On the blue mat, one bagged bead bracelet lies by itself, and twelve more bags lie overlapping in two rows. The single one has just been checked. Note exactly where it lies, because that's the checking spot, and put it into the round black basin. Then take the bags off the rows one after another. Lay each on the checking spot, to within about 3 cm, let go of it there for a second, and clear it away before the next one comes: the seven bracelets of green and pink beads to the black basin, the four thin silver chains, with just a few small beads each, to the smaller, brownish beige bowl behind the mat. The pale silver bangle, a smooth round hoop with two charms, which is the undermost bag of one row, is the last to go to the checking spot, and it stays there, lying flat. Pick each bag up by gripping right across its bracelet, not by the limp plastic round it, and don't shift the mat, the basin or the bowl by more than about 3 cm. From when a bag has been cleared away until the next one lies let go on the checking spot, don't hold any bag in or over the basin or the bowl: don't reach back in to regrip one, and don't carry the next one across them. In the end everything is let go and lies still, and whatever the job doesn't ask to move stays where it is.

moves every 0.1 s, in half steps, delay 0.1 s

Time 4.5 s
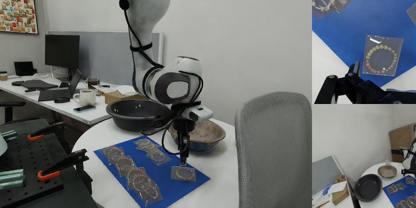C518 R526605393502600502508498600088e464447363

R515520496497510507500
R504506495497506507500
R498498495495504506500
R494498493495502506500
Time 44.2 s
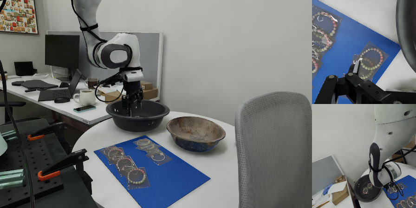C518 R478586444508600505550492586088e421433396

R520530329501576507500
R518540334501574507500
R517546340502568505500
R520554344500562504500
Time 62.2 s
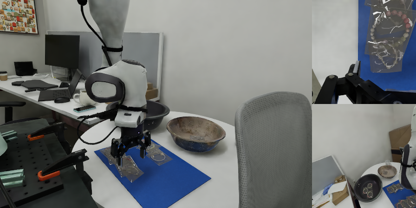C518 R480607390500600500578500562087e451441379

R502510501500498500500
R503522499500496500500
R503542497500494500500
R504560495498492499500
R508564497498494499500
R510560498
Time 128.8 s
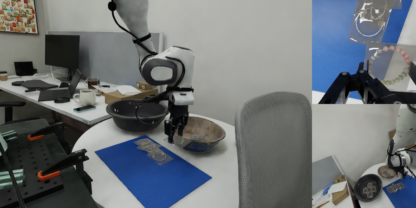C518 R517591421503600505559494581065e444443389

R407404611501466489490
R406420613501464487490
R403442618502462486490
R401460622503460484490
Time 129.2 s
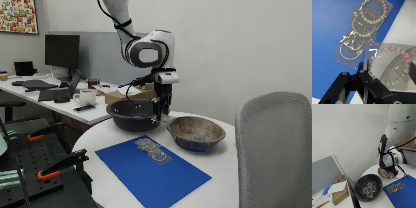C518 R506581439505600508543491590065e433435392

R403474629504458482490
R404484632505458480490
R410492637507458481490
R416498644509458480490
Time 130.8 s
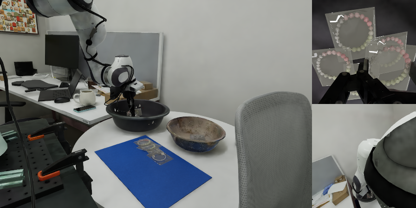C518 R468607513513596524478479595065e418474417

R513520524
R513510515
R511502510
R508500506
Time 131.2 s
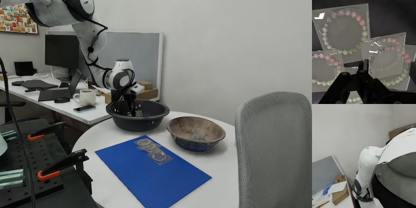C518 R468611516513596525477479595065e418480418

R507498503500504496523
R508500502498504495523
R506500501499502497523
R503500499499502497516
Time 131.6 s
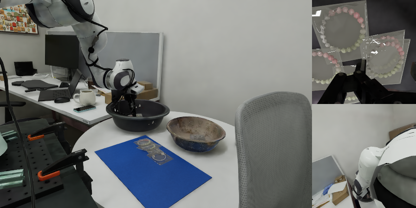C518 R469610516514596525477479595076e418481418

R500500500499500497506
hold
hold
hold
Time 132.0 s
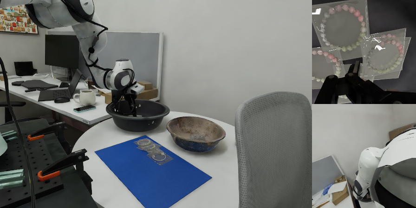C518 R470611516516596524477479595088e418481418

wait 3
R498486495
R494470489
R495442464499504502500
R493412439498508504500
R495384403498522508500
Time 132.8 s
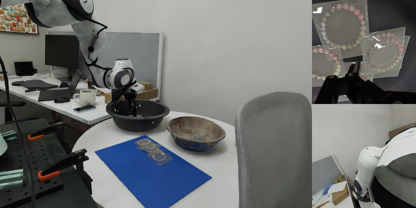C518 R470607515516596524478480596088e417476417

R493366373498534510500
R491362348498546514500
R488362331497554516500
R491378320496562518500
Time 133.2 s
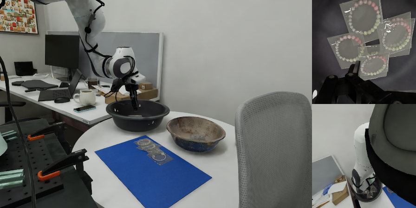C518 R474591501517597519498481598088e416458413

R495392312494568522500
R502416307494570523500
R511434306494572523500
R521460311495572524500
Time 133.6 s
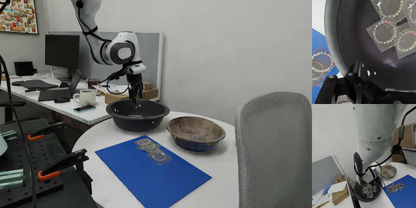C518 R479580479515598511529485595088e414442406

R527480318495572524500
R525522342498568523500
R525554361499566522500
R512596404500560520500
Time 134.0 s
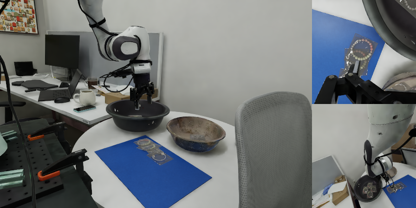C518 R487579453509600502562493578088e417435400

R502628439499554517500
R490638478500540513500
R490638502503528508500
R494610517505516504500
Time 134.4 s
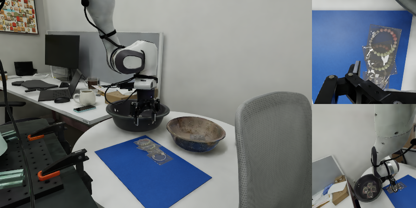C518 R489594441501600498580501560088e423442403

R500584520506508501500
R503548521507504499500
R504524520510504498500
R502508519510504498500
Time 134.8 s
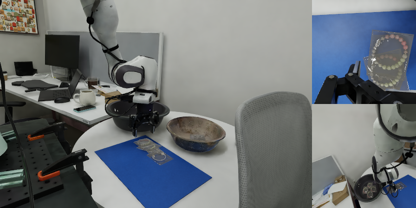C518 R488607441499600496582503557088e427452407

R501502516509504500500
R499500513509504500500
R497502512507502499500
R497502507507502499500
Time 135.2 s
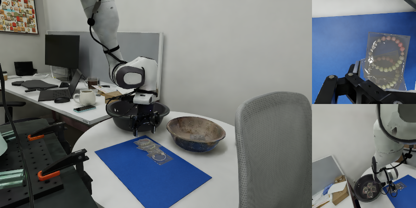C518 R488607442500600498583501556088e427453407

R498500504
hold
R497498497
R497498497
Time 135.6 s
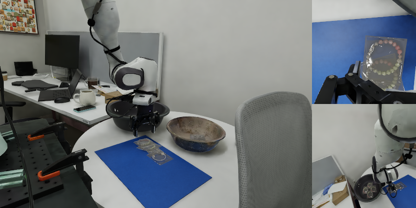C518 R489608443500600501584500555088e428453407

R495496496
R495496496
R497496497
R498496499
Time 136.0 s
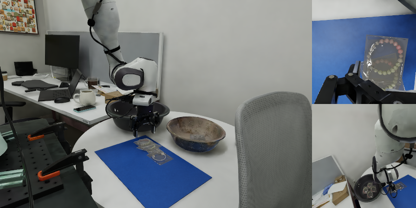C518 R488608443500600500583500556088e428453407

R497494501
R497494501
R497506501
R498520499
R499540497
R502558496
R506562496
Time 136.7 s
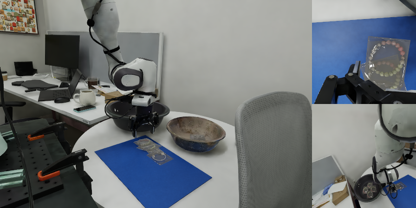C518 R487610443500600501583500556088e429454407

R510562498
R514548504
R515534509
R515524511
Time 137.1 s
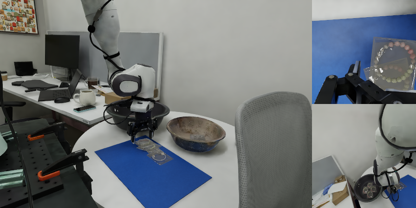C518 R486615441500600500583500556088e430457408

R513520510
R513518510500500500460
R512520508500500500460
R510518507500500500460
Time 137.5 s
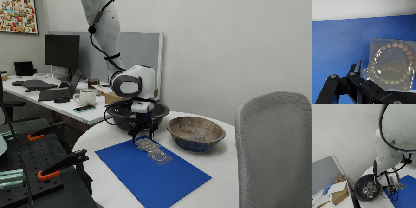C518 R487615442500600500583500556074e430458408

R505516503499500502460
R506494496499500502460
R507478490499500502460
R517440473499500502460
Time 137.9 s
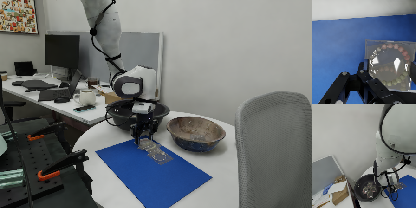C518 R489616443501600501583499556065e431459408

R526404459
R544394430
R548394406
R560424376497500507490
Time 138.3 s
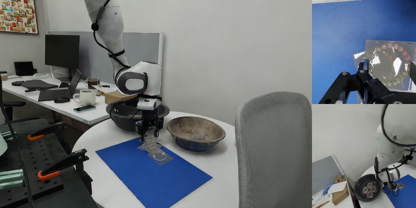C518 R496609439503600501583497555064e433455406

R570456354497500507490
R577484344497500507490
R580500341497498507490
R577510357499498506490
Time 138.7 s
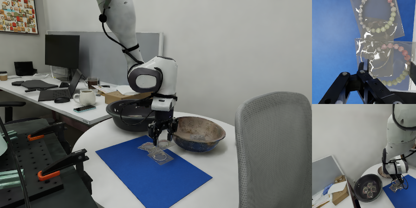C518 R511605419503600501584497554064e441451398

R572520373499498506490
R559532406499496506490
R548540430500496504490
R528544462
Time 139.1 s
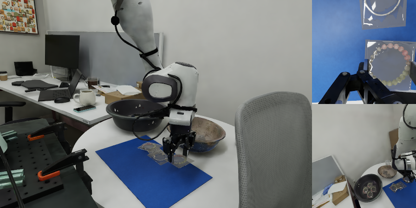C518 R524609396502600500584498554064e453455389

R515546483
R503536497
R500526504
R499512506
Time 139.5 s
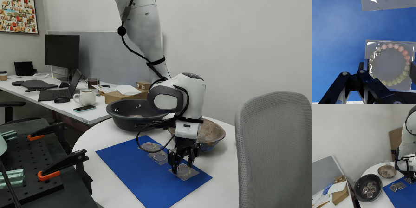C518 R526616393500600501584500555065e457460387

R499502506
R498500504
hold
R497500503499498502524
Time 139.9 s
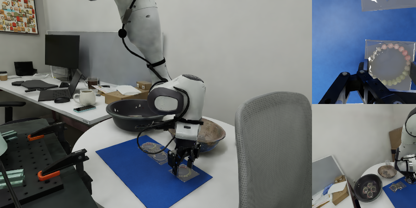C518 R526616394500600501583499555064e458461387

R497500503497498501524
R497504501497500501524
R500506496497500501517
R503502493498500499507
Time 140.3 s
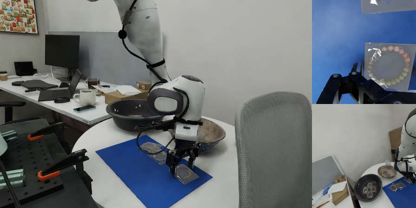C518 R526617394500600501583500556084e458462387

R503498493
R505494494
R504492495
R504490495
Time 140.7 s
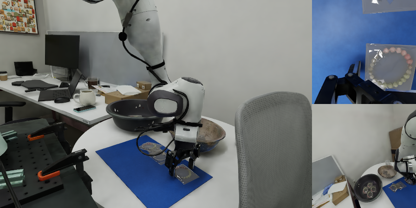C518 R526619394500600500583500556088e458463387

R504490495
R504490495
R503490495
R503490495
R500492496
R499492497
R496492498
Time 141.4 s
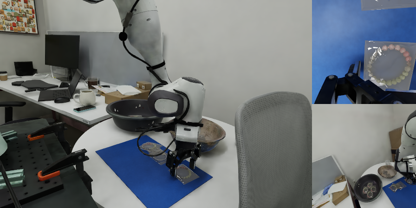C518 R527618394500600500583500556088e458463387

R496494498
R495496497
R493498497
R495498497
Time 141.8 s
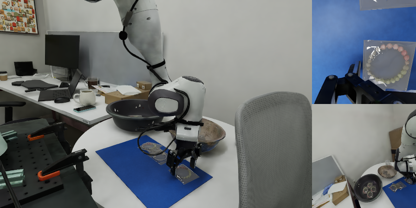C518 R527617394501600500583499556088e458462387

R496498498
hold
hold
hold
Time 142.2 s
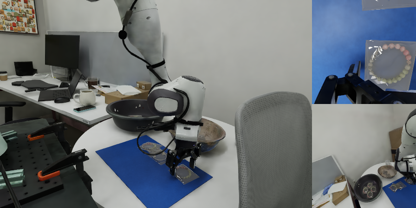C518 R526617393500600500583500555088e458462387

hold
R499502502499500502460
R499502502499500502460
R499502502499500502460
R499502502499500502460
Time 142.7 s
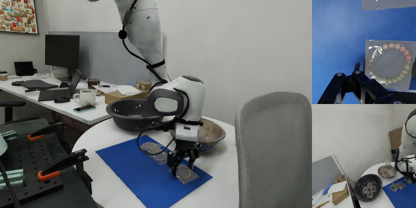C518 R526617393500600500583500555065e458461387

R497486501499500502460
R497470501499500502460
R487438518501500503460
R475408535
